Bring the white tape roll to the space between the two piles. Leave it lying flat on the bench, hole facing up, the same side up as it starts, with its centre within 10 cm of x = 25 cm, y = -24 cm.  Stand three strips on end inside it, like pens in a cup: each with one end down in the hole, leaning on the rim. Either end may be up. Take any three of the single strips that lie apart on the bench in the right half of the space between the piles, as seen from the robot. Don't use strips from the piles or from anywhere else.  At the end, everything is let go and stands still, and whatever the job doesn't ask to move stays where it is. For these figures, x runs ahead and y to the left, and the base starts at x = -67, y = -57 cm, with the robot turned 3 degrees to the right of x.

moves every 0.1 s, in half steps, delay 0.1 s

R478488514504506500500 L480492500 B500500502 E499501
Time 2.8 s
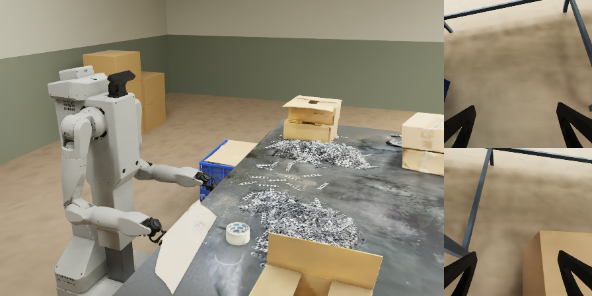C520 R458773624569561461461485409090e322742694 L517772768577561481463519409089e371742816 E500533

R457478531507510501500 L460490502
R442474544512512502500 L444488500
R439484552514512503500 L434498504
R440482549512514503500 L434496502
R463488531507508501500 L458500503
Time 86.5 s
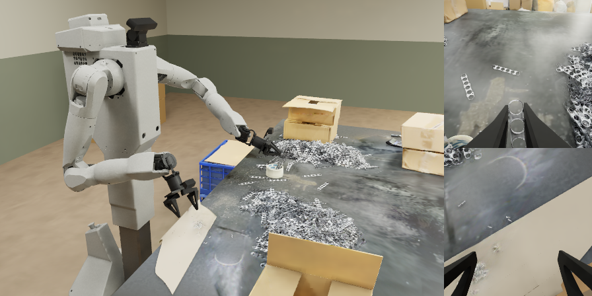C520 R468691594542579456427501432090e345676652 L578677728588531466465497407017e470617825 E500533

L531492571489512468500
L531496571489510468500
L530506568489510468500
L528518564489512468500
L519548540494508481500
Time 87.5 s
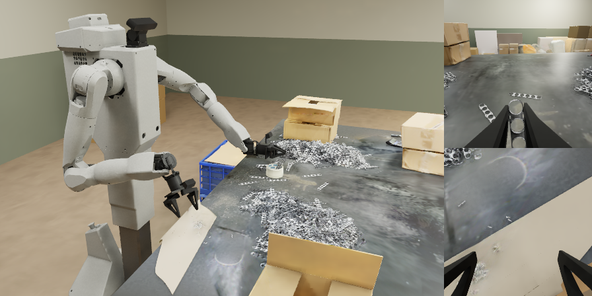C520 R468691594542579456427501432090e346676652 L589686748589496454454500411017e466625823 E500533

L492532497
L487532488
L491524489
L494520492
L493522494
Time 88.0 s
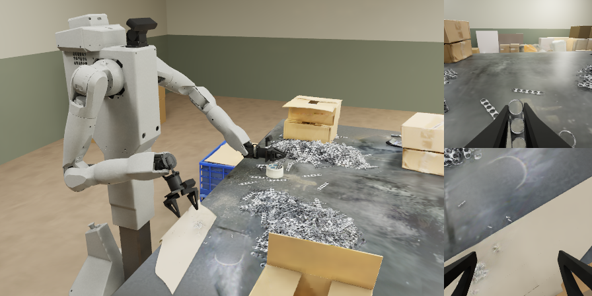C520 R468691594542579456427501432090e346676652 L588690748589495454454499411017e465630820 E500533

L493520494e487522490
L493520494e485524491
L488528496
L487528495
L491516495501502502514
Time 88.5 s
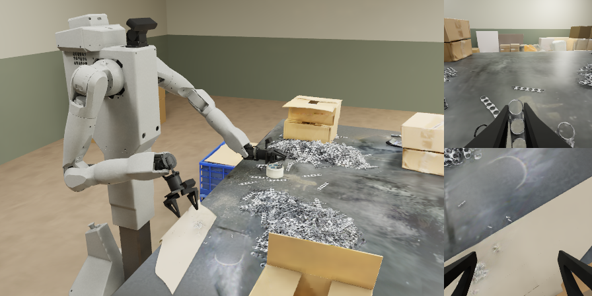C520 R468691594542579456427501432090e346676652 L588693749589496454454500411017e463632819 E500533

L495506493500502500513
L497504493500502500509
L497504493
L496504491
L496502491
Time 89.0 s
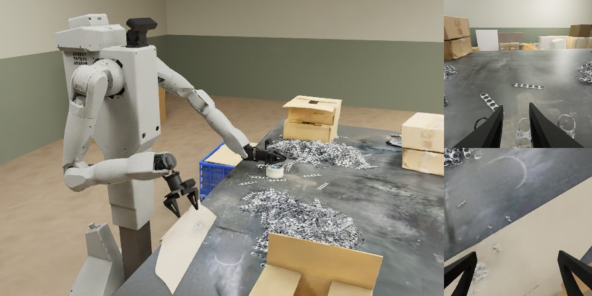C520 R468691594542579456427501432090e346676652 L588695749589496454454500411028e463633818 E500533

L497502493
L497500497
hold
hold
L482482509
L466462518
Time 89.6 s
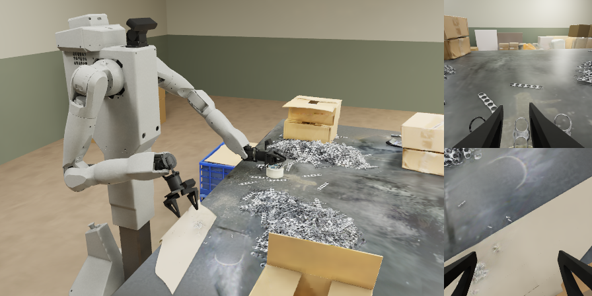C520 R468691594542579456427501432090e346676652 L587695748588496454453499412028e463632819 E500533

L456456529509502516500
L460456545518498529500
L462452544521498535500
L461448536521500535500e483396570
L460454534521500535500e483400559
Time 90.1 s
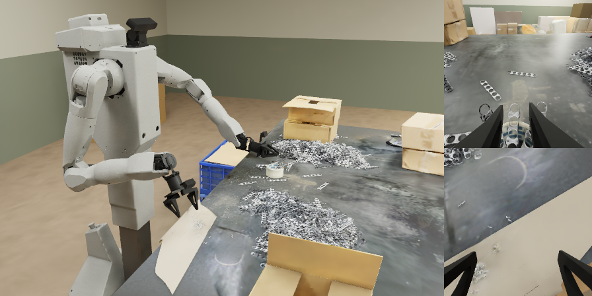C520 R468691594542579456427501432090e345676652 L575686752586521453453498412028e459615834 E500533

L462456533520500533500
L464460532520500533500
L466456527517500532500
L485462517511500517500
L504472509
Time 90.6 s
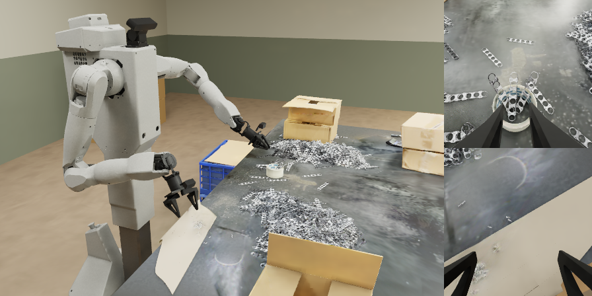C520 R468691594542579456427501432090e345676652 L565681757576550458452499412028e456598843 E500533

L506492504
hold
hold
hold
hold
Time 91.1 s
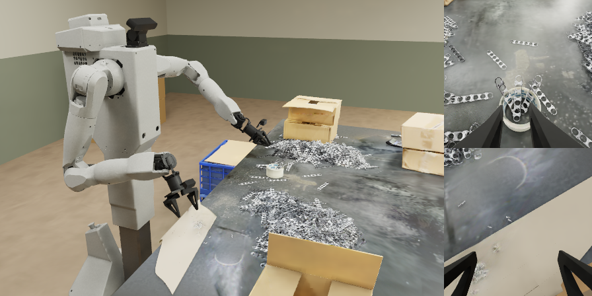C520 R468691594542579456427501432090e345676652 L567678759576550459453500412028e456595844 E500533

hold
hold
hold
hold
hold
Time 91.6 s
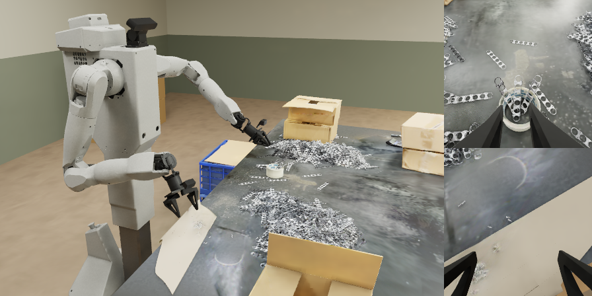C520 R468691594542579456427501432090e345676652 L567678759576550459453500412028e456595844 E500533

hold
hold
hold
hold
hold
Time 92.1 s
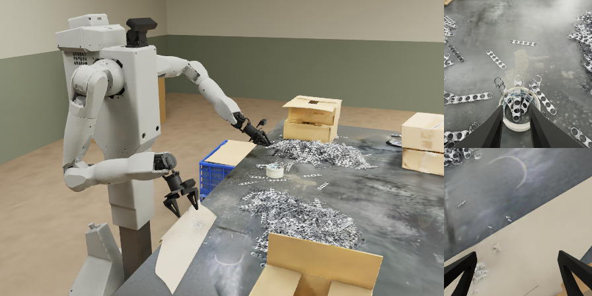C520 R468691594542579456427501432090e345676652 L567678759576550459453500412028e456595844 E500533

done
